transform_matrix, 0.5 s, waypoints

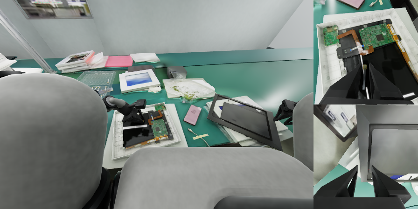R 301 -519 87, 2 -1 -100, 54 84 0, 35. L 344 137 31, -6 -64 -77, -100 9 0, 19. Base. Camera 62 60 447, 69 0 -72, 0 -100 0
right matrix: -0.839 0.544 0.024 0.301 0.544 0.839 -0.011 -0.519 -0.026 0.004 -1.000 0.087; gripper: 0.035
left matrix: -0.066 -0.996 -0.062 0.344 -0.763 0.091 -0.640 0.137 0.643 0.005 -0.766 0.031; gripper: 0.019
base: 0.000 0.000 0.000

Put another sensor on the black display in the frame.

right matrix: -0.839 0.543 0.024 0.301 0.543 0.840 -0.012 -0.519 -0.026 0.003 -1.000 0.087
left matrix: 0.078 -0.996 0.054 0.364 -0.755 -0.094 -0.649 0.166 0.651 0.010 -0.759 0.065
